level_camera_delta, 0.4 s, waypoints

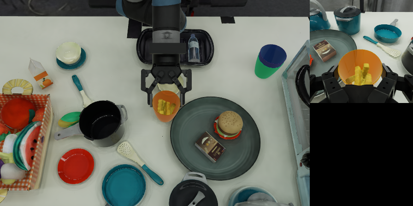R 29 665 352, 0 55 -84, -100 -1 0, 73. Camera 743, 0 88 47, 100 0 0

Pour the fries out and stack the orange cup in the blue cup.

R510447556528506498460
